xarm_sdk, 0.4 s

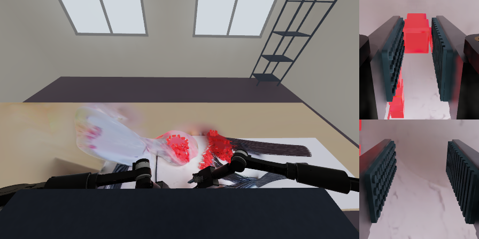R 307 -84 107, -1 50 -86, 100 1 0, 35. L 246 29 58, 0 -29 -96, 100 4 -1, 18. Base. Camera 105 -2 893, 70 -2 -72, -1 -100 2
right.set_servo_cartesian([306.6, -83.6, 107.4, 180.0, -30.3, 90.9])
right.set_gripper_position(357)
left.set_servo_cartesian([245.7, 29.0, 58.0, -179.5, 16.7, 92.7])
left.set_gripper_position(179)
base.move(0.0, 0.0, 0.0)

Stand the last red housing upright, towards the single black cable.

right.set_servo_cartesian([307.9, -87.1, 110.8, 180.1, -28.9, 90.4])
right.set_gripper_position(371)
left.set_servo_cartesian([244.5, 28.9, 56.8, -179.7, 15.4, 92.5])
left.set_gripper_position(140)
